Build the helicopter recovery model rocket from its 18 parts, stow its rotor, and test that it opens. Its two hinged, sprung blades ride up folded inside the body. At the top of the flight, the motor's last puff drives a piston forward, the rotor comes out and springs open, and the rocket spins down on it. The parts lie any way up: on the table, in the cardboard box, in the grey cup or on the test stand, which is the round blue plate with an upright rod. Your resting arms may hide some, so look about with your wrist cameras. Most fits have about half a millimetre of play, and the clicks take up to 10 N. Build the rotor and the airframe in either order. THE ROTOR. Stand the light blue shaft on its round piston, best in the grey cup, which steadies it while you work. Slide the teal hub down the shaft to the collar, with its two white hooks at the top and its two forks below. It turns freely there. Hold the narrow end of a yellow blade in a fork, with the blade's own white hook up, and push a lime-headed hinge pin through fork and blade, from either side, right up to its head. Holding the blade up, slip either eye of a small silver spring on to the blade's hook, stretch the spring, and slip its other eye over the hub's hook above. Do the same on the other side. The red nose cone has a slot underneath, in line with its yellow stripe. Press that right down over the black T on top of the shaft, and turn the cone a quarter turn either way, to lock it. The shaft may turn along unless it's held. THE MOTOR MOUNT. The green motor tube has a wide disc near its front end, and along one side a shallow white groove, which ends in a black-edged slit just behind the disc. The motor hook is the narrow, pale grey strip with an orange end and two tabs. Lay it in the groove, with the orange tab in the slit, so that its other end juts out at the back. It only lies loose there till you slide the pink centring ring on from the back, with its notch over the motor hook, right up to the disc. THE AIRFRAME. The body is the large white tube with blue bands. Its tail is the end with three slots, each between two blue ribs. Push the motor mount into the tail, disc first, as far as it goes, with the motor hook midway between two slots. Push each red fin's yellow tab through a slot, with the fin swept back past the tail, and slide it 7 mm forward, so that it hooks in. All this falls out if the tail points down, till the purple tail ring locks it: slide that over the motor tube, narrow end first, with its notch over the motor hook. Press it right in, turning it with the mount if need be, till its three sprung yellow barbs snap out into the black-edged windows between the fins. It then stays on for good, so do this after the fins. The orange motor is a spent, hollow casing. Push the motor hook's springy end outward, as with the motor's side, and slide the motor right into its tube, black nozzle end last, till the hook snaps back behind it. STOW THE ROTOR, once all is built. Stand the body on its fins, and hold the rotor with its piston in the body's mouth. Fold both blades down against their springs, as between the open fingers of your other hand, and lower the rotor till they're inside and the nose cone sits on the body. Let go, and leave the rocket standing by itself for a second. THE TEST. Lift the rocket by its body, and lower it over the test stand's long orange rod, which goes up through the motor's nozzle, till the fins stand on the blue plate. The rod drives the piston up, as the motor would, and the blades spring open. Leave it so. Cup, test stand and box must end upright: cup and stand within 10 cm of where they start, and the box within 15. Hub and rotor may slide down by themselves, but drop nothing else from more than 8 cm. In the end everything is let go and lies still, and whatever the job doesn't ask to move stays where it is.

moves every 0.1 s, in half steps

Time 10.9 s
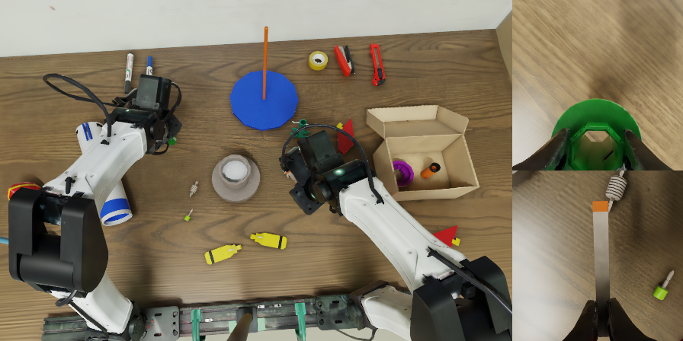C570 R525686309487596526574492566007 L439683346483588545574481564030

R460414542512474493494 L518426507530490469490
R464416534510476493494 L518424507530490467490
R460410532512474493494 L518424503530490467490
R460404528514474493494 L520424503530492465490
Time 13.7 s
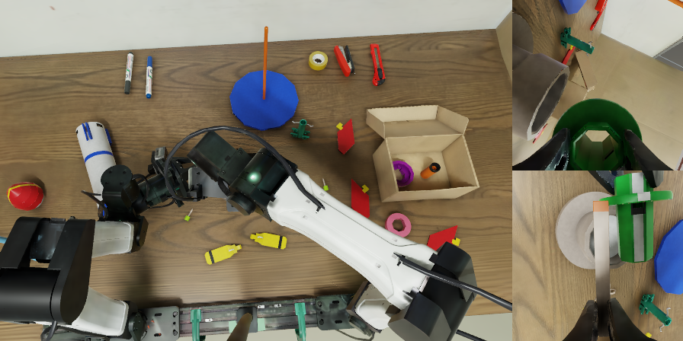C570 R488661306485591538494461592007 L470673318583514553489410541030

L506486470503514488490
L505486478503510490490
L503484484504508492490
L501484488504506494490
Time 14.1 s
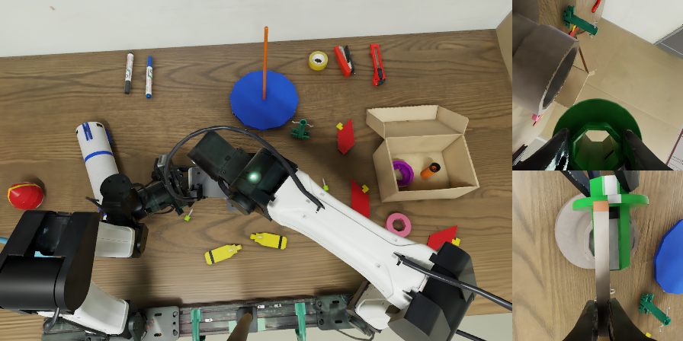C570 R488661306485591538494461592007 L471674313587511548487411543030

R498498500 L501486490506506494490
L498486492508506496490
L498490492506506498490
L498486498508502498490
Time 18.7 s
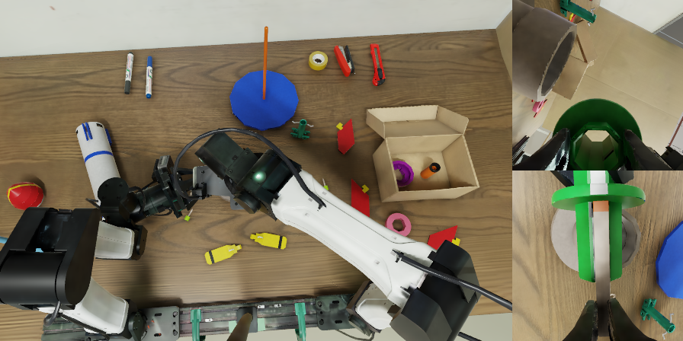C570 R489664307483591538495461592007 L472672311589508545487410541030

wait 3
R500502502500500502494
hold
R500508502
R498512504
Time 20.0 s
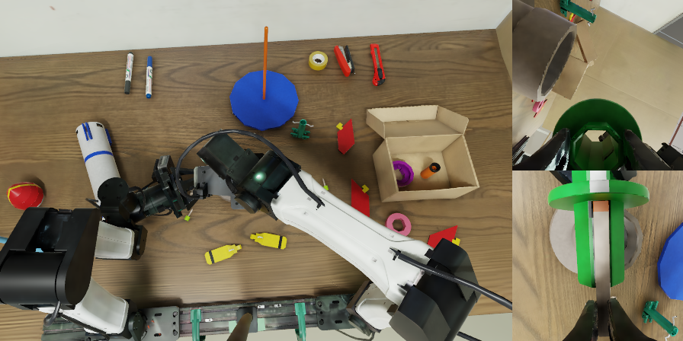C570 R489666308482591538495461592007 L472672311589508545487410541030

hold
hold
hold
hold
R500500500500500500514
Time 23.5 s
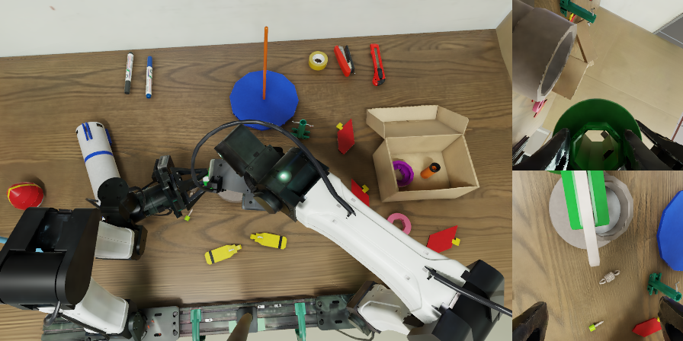C570 R499659307486591538511463592068 L472672311589508545487410541030

R598530503490554503500
R598532497490556503500
R596534493490556503500
R595536489490556503500
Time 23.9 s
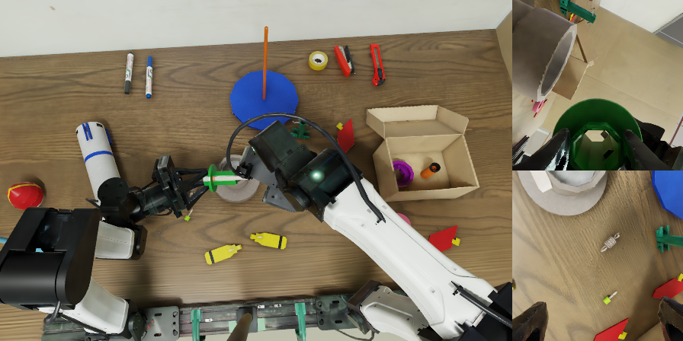C570 R512660307492592539537466587068 L472672311589508545487410541030

R593536487490556505500
R591538483490556505500
R589540477490556505500
R586542472490556505500
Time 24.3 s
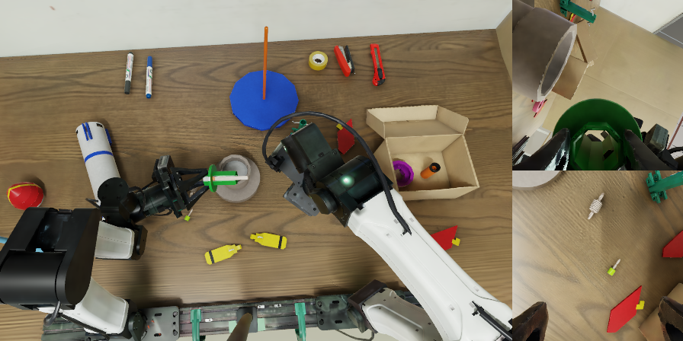C570 R526663306499592539561470573068 L472672311589508545487410541030

R584542470490558505500
R580542466490558505500
R578542464490556505500
R574544464490556505500
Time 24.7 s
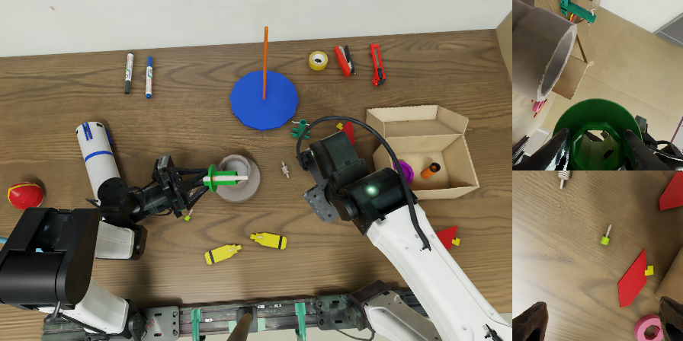C570 R537665302505593536581475553068 L472672311589508545487410541030

R572544462490556505500
R568546461490556505500
R564546461492556506500
R558544469494556508500
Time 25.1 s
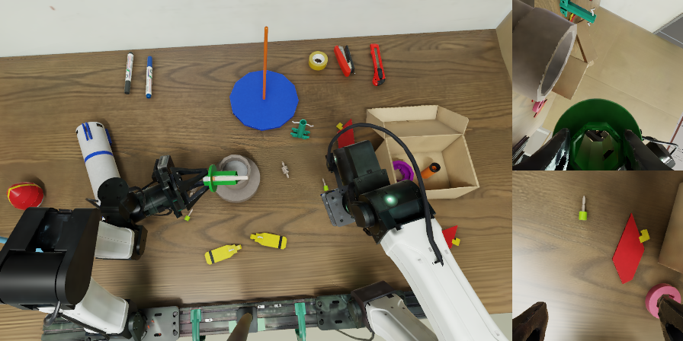C570 R547669298511594533594479528068 L472672311589508545487410541030

R555542477496558508500
R553542483494558508500
R551542485494558508500
R551546483492556506500
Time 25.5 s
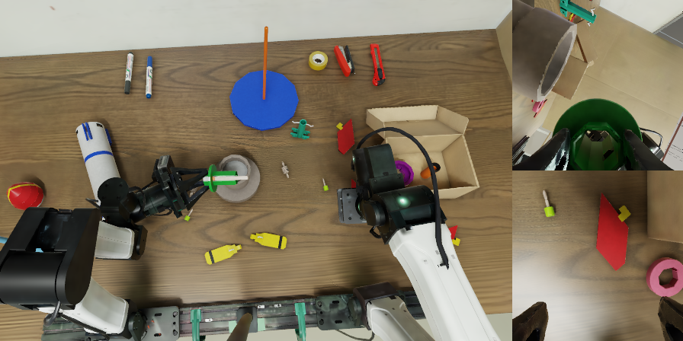C570 R555671297516594530599483500068 L472672311589508545487410541030

R549550481490556505500
R549552481490556505500
R547550480490558505500
R547548476492558506500
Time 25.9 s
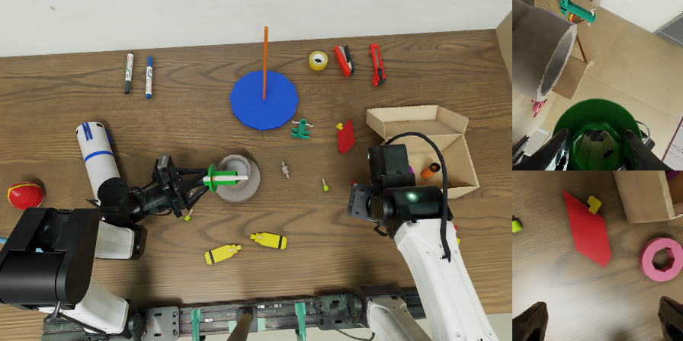C570 R562675296520595524595487472068 L472672311589508545487410541030

R547546474492558506500
R547546472492558506500
R548546470492556506500
R546546468494556506500
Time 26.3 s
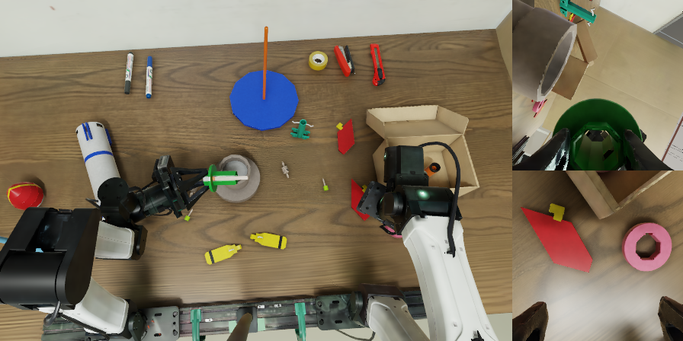C570 R570678294523595519584491446068 L472672311589508545487410541030

R544546466494556506500
R540546464494556506500
R540546464492556508500
R538546462492558508500
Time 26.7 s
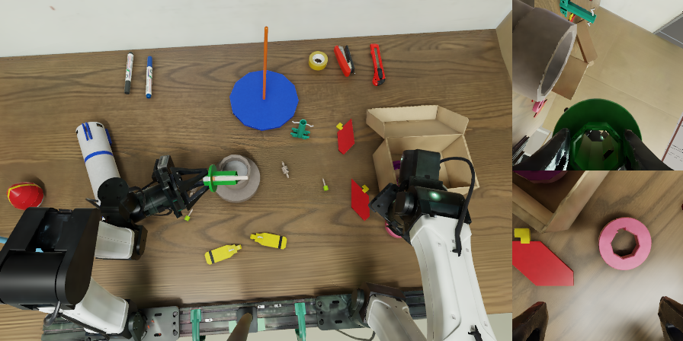C570 R576680292525596514565494425068 L472672311589508545487410541030

R536546462494554506500
R524540465492540506500
R518542471494532506500
R515544477494524506500
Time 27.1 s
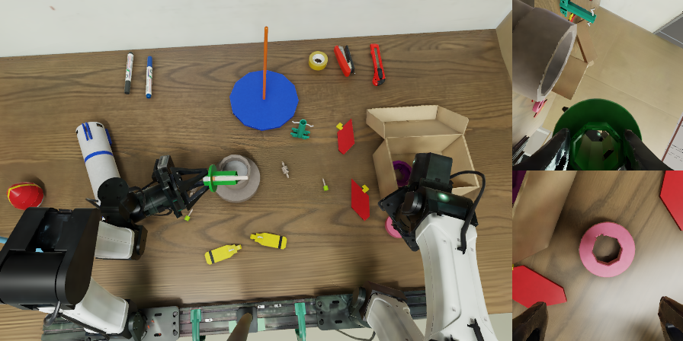C570 R581683290526596511549497413068 L472672311589508545487410541030

R513548479494522506500
R509546478492518506500
R505536482494512504500
R503528488496506502500
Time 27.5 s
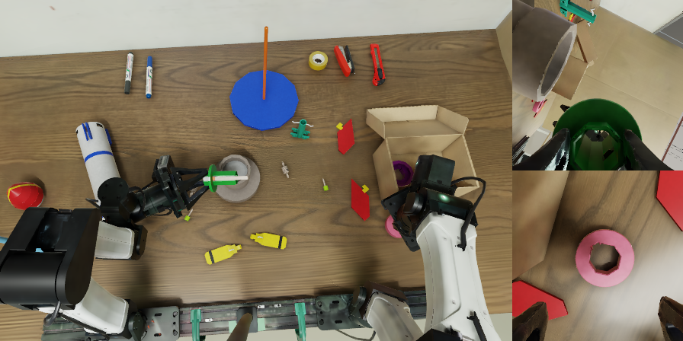C570 R582685290526596511543499410068 L472672311589508545487410541030

R504522492
R505522490494502502500
R503524486494502502500
R503524486494502502500
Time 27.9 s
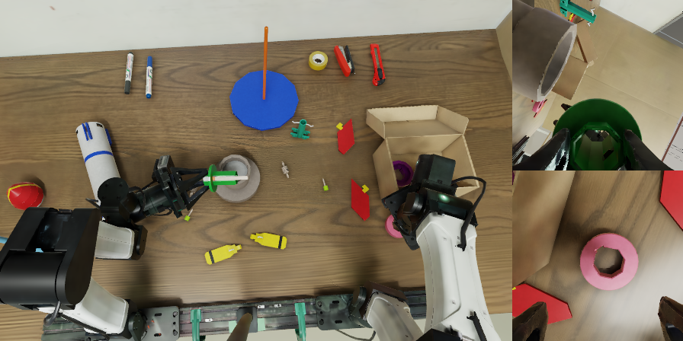C570 R583685291527596512543500409068 L472672311589508545487410541030

R503524484492502502500
R501524484492502502500
R501524484492502502500
R501522484492502502500
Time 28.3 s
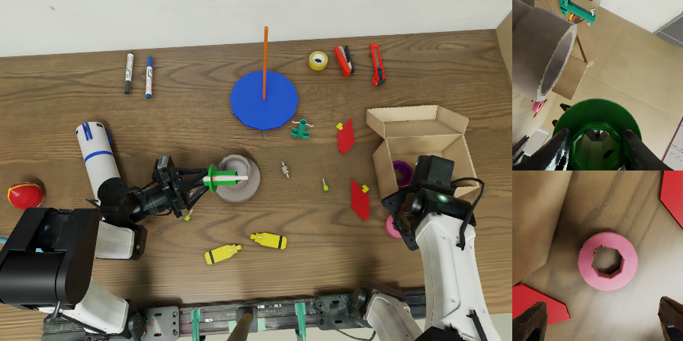C570 R583686290526596511542499409068 L472672311589508545487410541030

R503516488494500502500
R502508494
R502504496
hold
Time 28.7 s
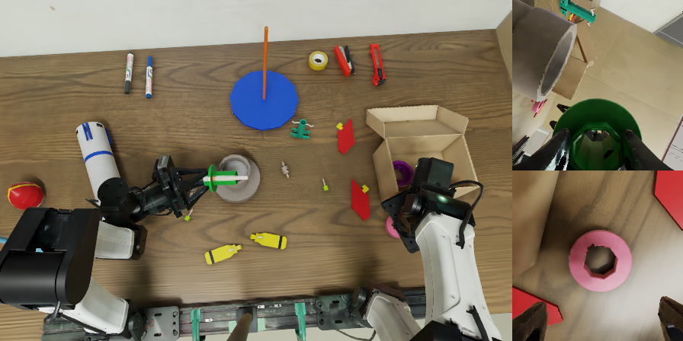C570 R583688289526596509541498409068 L472672311589508545487410541030

hold
hold
hold
R505496510500500506500
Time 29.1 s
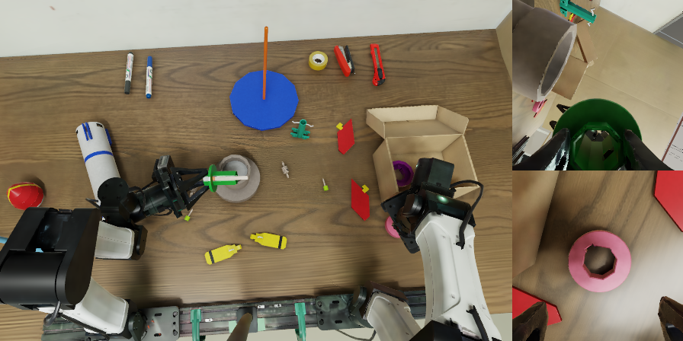C570 R583688289526596509542497409068 L472672311589508545487410541030

R511494523501502510500
R516510531497504522500
R522520539494504532500
R516534531494502532500
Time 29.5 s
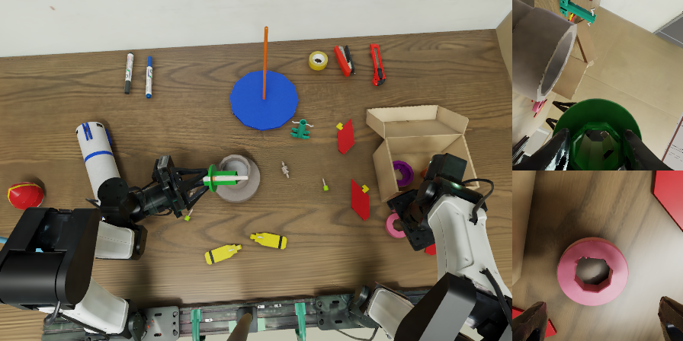C570 R586693289514599499538494408068 L472672311589508545487410541030

R507536524501500526500
R501528522503498518500
R499518520505498514500
R497516514503498510500
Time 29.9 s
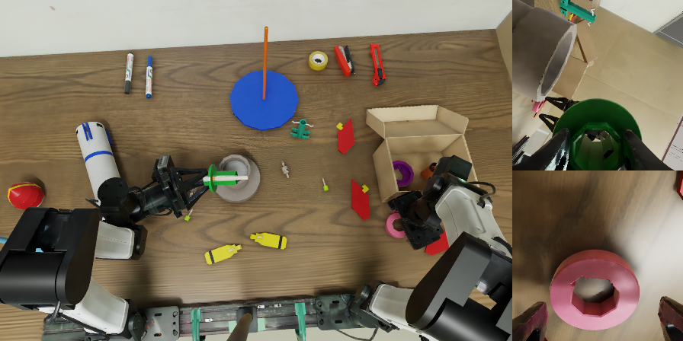C570 R587700290505600497538495407068 L472672311589508545487410541030

R497512512504498506500
R495514510
R492516504
R490516499
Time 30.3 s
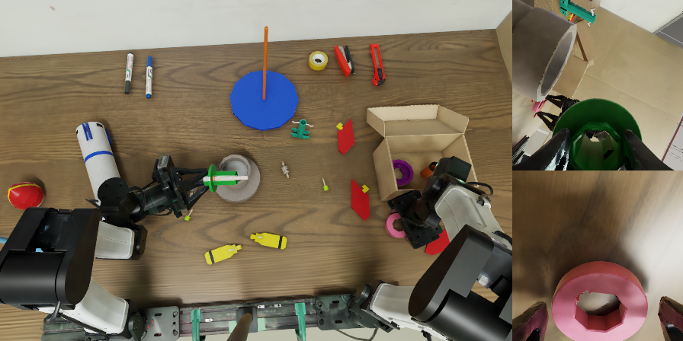C570 R587702290505600498538496408068 L472672311589508545487410541030

R488516497
R490514499
R492512502
R492508502
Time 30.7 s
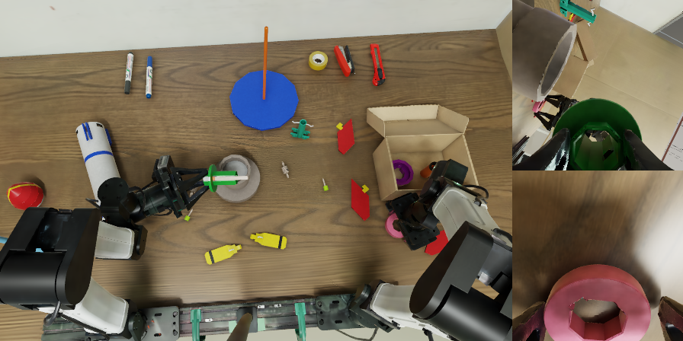C570 R587704290504600498538496408068 L472672311589508545487410541030

R492504502
R492502502
R494502504
R494500504
R494500504
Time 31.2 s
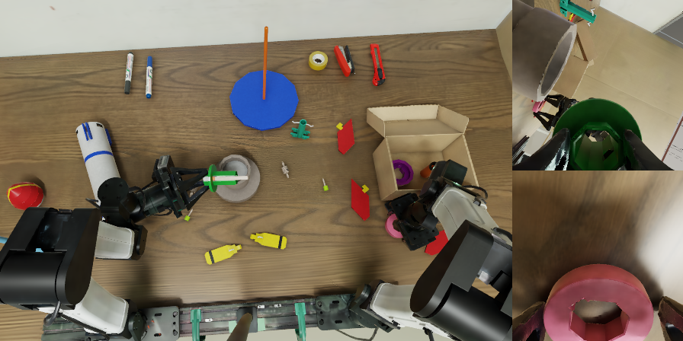C570 R587705290504600498538497408068 L472672311589508545487410541030

R496500504
hold
hold
R500498502500502500460
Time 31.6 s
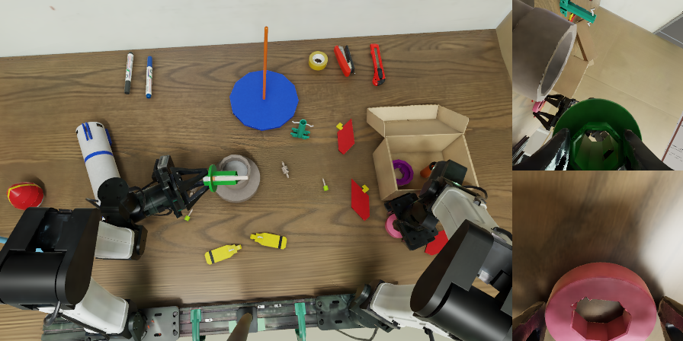C570 R586705290503600498538497408064 L472672311589508545487410541030

R502500500500502500460
R502498500500502500460
R502498500500500500460
R500498502500500500460
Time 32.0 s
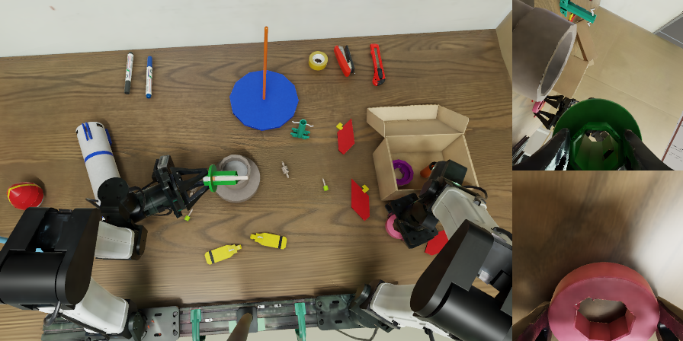C570 R586705290503600498538497408060 L472672311589508545487410541030

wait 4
R507476512504500496490
R513454523510500495490
R494446508510500495490
R470446492508500496490
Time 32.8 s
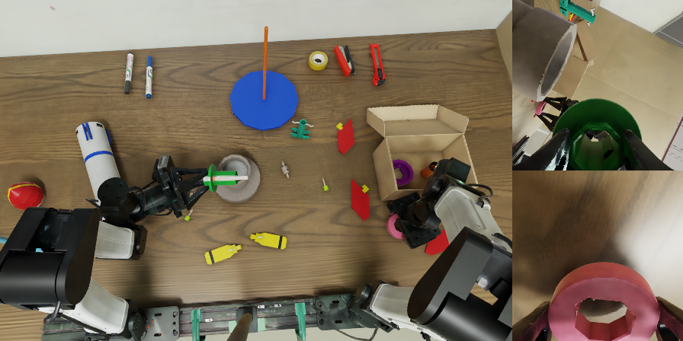C570 R585700289502600498538497408060 L472672311589508545487410541030

R465460486
R455468478
R444468461
R442466457
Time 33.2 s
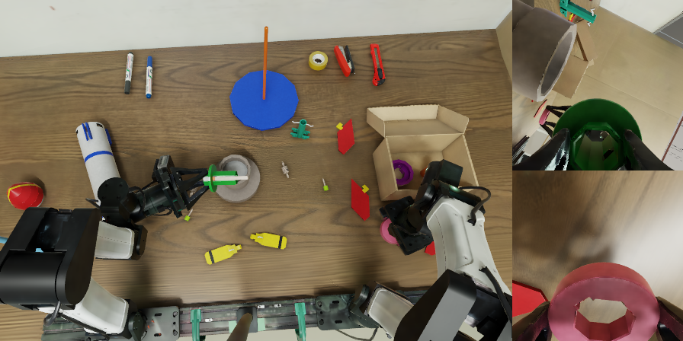C570 R578694285503600499540498408060 L472672311589508545487410541030

R437464471510494503490
R429468478512488509490
R435476485512488509490
R443492509515480513490
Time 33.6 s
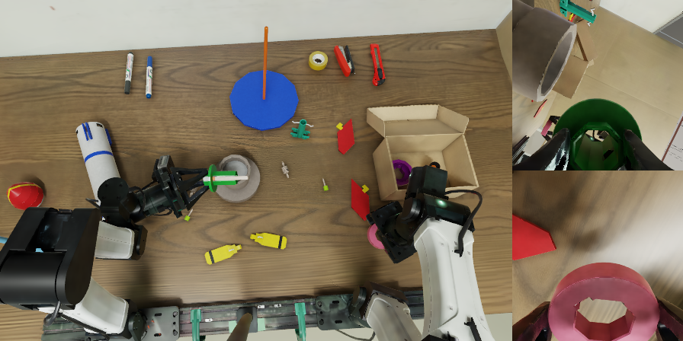C570 R568688282500600504546504411060 L472672311589508545487410541030

R450504529517470517490
R448508541519460519490
R445508549523454521490
R441506547525452521490
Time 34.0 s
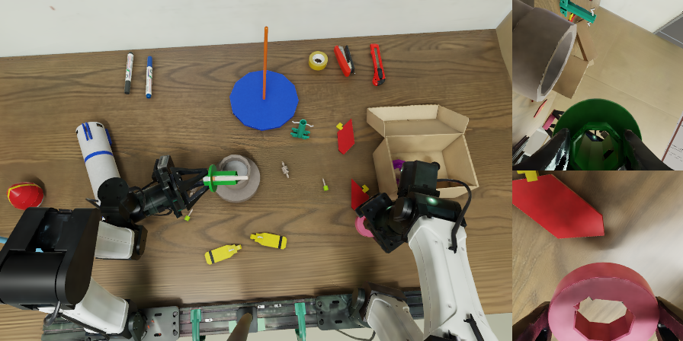C570 R562688290490598515559518421060 L472672311589508545487410541030

R439504547525450521490
R438502541525450521490
R438502539525450519490
R438498537527450519490
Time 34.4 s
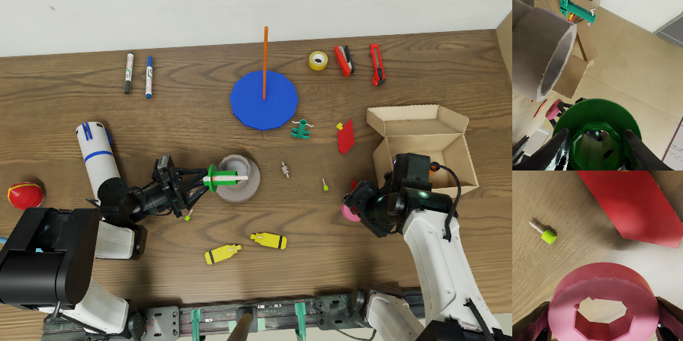C570 R554688299477594525572534439060 L472672311589508545487410541030

R438498533527450519490
R436496529527450519490
R437494525527452517490
R449496513519462513490
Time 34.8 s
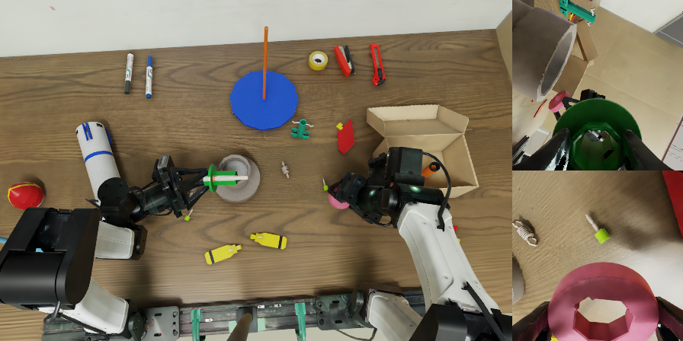C570 R546687306464588531579547461060 L472672311589508545487410541030

R456496508519466513490
R460494508519468511490
R460494508519470511490
R462496504514474509490
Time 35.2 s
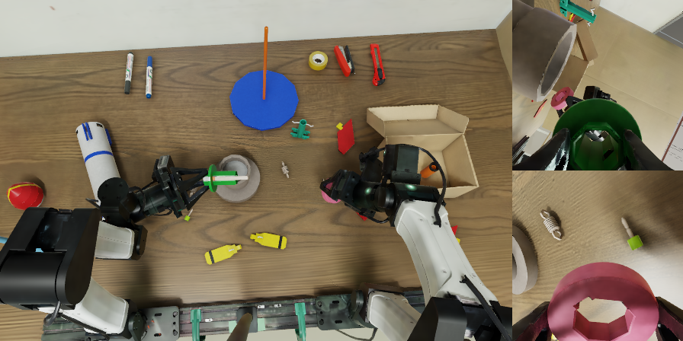C570 R542686309456583534581553476060 L472672311589508545487410541030

R468498502514476509490
R472498503514478509490
R474496505516478509490
R474496505516480509490
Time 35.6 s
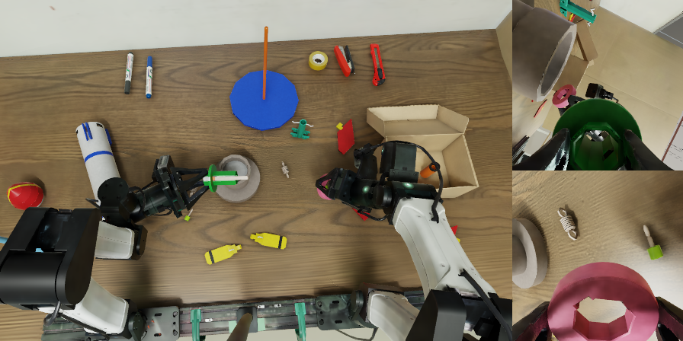C570 R539685311451579536581557486060 L472672311589508545487410541030

R474496505514480509490
R478498499510484507490
R482500495506488504490
R484498495506490502490
